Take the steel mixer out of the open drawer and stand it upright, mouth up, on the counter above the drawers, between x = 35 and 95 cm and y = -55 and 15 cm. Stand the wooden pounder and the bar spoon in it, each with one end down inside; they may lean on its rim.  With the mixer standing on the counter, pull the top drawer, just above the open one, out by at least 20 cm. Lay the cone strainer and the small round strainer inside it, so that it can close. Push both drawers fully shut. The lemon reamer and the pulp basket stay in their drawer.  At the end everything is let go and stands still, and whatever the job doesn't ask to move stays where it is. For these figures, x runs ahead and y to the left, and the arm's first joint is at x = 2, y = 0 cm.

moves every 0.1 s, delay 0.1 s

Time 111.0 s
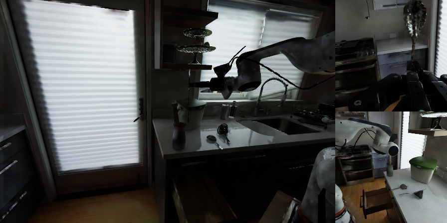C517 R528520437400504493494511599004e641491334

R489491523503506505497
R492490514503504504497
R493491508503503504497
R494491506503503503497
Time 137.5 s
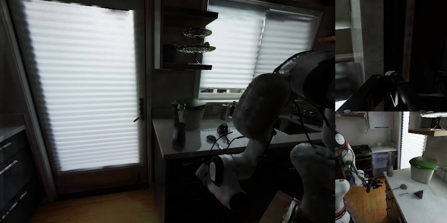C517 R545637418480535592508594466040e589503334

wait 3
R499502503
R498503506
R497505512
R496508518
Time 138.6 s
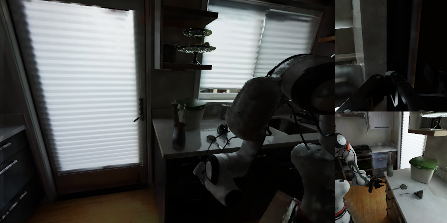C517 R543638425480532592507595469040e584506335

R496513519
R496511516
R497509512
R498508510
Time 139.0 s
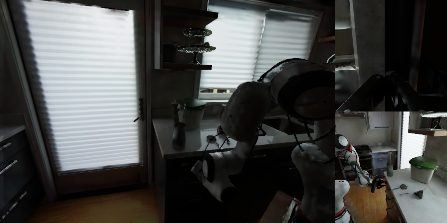C517 R542641430480532593507595469040e580509336

R499507507
R500505504
R501504502
R501504501
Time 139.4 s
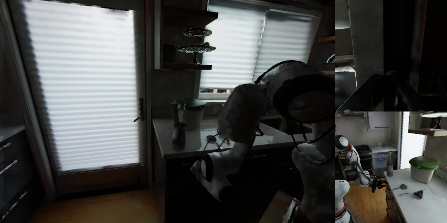C517 R541641432480532593508595469040e579510336

R501503501497501500460
R501503501498501500460
R501502502498501500464
R501501502499501500474
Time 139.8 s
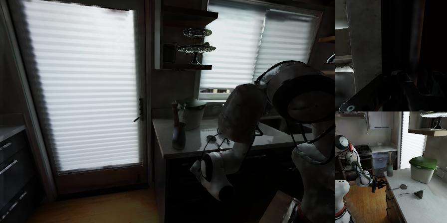C517 R541642432480533592508594468021e579511337

R501501502499500500484
R502500501499500500486
R502500501499500500486
R502500501499500500486
R502500501
R502500501
R502500501
R502500501
R502500501
R502500501
R503500496
R504501491
R507501478498500499490
R510501465497500499490
R513501447495500499490
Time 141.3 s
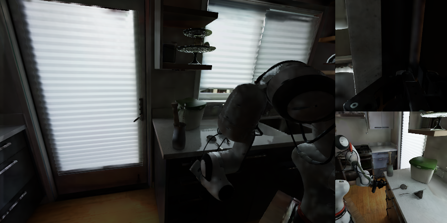C517 R541642432480534592507594467015e579510336

R517501431493500498490
R520501420492500497490
R521501414491500497490
R521502413491499497490
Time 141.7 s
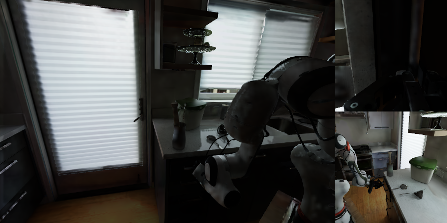C517 R543642420481537591507593464015e584506333

R521502414490499496490
R521502416490498496490
R520502417490498496490
R520502418490498496490
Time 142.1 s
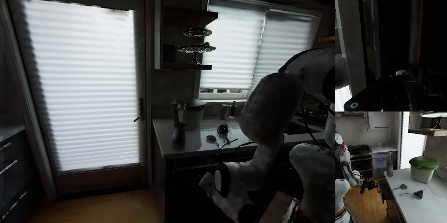C517 R548642401482543588507590457015e592501331

R520502418490498496490
R520502418490498496490
R520502419490497496490
R520503420490497496490
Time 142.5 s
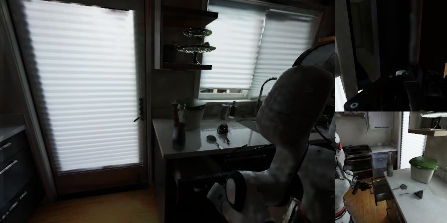C517 R552642382483550585508587451015e600497329

R520503421490497496490
R518503429491497496490
R516503437492497496490
R514503449493497496490
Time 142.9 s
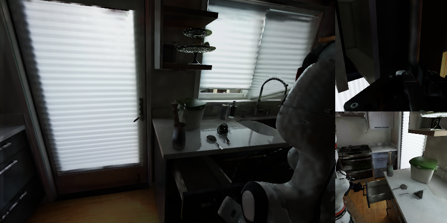C517 R555642364483555582509583445015e607495326

R512503458494498496490
R510503466495498496490
R509503471495498496490
R508503476496498497490
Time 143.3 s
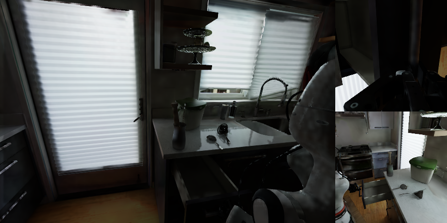C517 R557642355483558580510581443015e609494325

R507503480496498497490
R507503483497498497490
R506503484497498497490
R506503484497498497525
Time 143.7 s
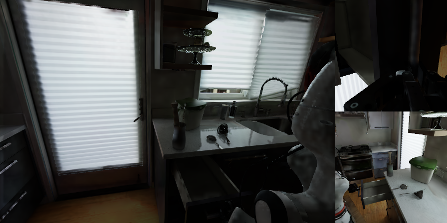C517 R557642354483559579510581442015e610494325

R506503484497498497525
R506503485497498497525
R507500489499499497515
R507498495500500497506
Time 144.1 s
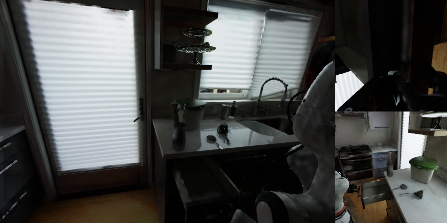C517 R557644350482561577511579440038e610494325

R506497500
R506497502
R505497502
R504498503
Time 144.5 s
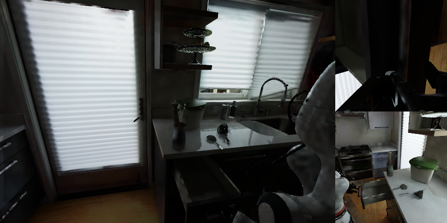C517 R558644349484562577513578439041e610494325

R504498503
R503498503
R502498503
R500498503
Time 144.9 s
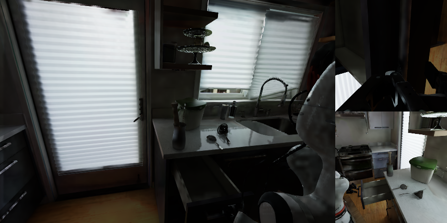C517 R559644349484562577513578439041e611494325

R499498502
R498498502
R497499501
R497499501
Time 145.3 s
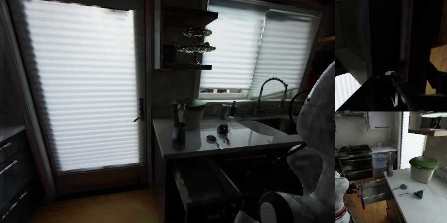C517 R560643349484562577513579440041e611494325

R498500501
R498500500
R498500500
R498500500
R498500500
R498500500
R498500500
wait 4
R501497494
R502493488
R504482482500504499500
R506473478499508498500
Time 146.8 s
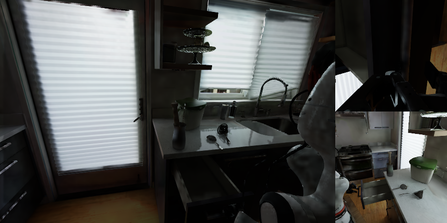C517 R559642348484561577512579440041e612493326

R504464488497516496500
R501458499495522495500
R498456515493528494500
R496456525491533493500
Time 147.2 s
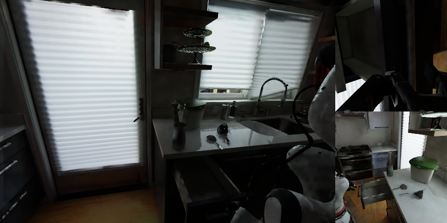C517 R560632345498562579504579438041e618492329

R496458533490535492500
R496460535489537492500
R496461539489537494500
R497462542490536496500
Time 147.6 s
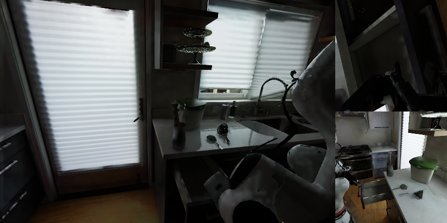C517 R559619355528567569485574435041e623491336

R499464549489535498540
R502467555489534501540
R506471561489531504540
R509475566489529507534
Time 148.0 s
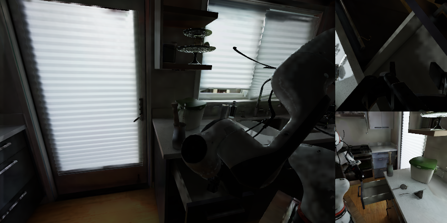C517 R559609371550571549463569438059e624491341

R512480568490525510525
R515484569491522513515
R516489569492518515506
R514494570492515517500
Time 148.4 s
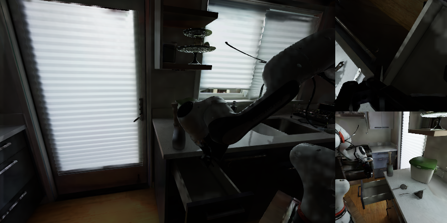C517 R564602392554579529441560446088e629492346

R513497573494512519500
R513498576495511519500
R513497578497510519500
R513497579497510519500
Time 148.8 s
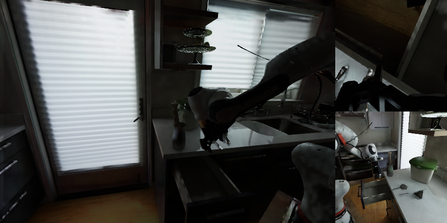C517 R570601413544589515425545453088e637493350

R513497579498510519500
R512497578497511519500
R512496580497511518500
R512496583498512517500
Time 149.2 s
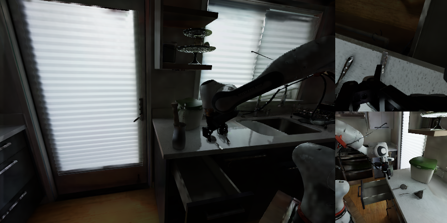C517 R576600434527596507412527461088e639493352

R512495584499511515500
R507495568503508509500
R508493573505507506500
R506494567506506503500
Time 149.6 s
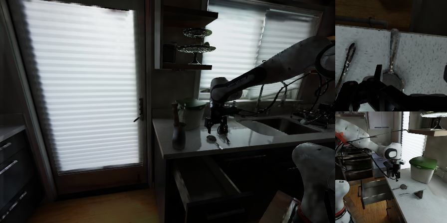C517 R580599452506600496404505471088e627494353

R510497567505507503500
R515501558504505500500
R514504545502504499500
R509503529
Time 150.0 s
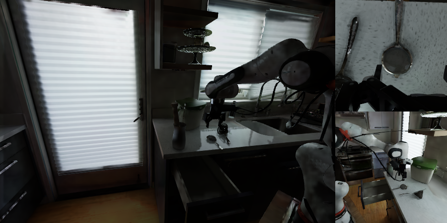C517 R582597467499600499402499478088e608497354

R504501519
R502499513
R501499510
R502499508
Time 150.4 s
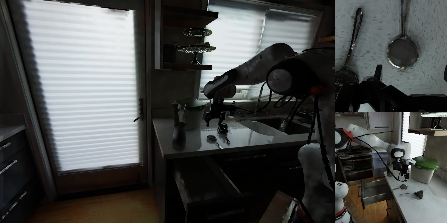C517 R583598471500600499402500479088e603500357

R502500506
R502501503
hold
hold
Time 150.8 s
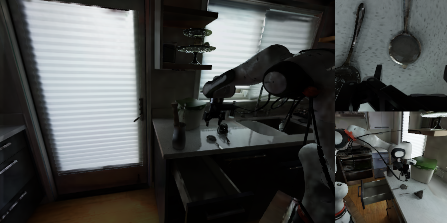C517 R584598473501600500402501479088e601501358

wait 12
R499505499
R500510499
R500521499500499501500
R501530499
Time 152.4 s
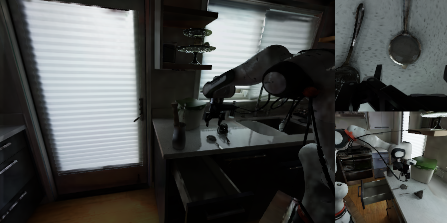C517 R583598473501600499402500479088e601501358

R502537502
R504541504
R504543506503499498500
R505544507503499498500
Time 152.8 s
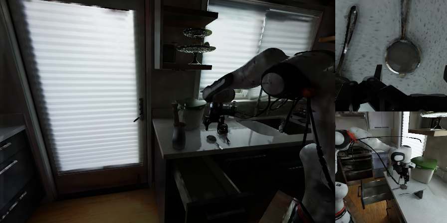C517 R582606471498600498402498478088e600502360

R505540507503499498500
R505536507502499498500
R505529507502500498500
R505523507503500498500
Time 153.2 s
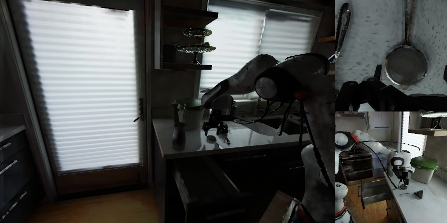C517 R582616471499600498403498477088e597505362

R504519507503500498500
R504516507503500498500
R504514506
R505513506
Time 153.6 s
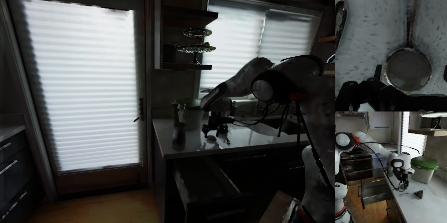C517 R582620471499600498403499478088e595506363

R505511506
R505510506
R504509506
R504508506
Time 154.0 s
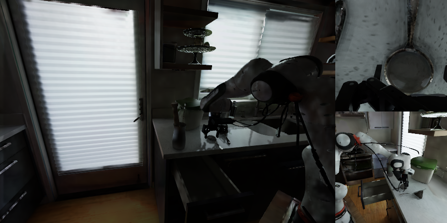C517 R583621471499600498402499478088e595506363

R504508506502499499460
R504508505502499499460
R503506503501500499460
R502503502501500500460
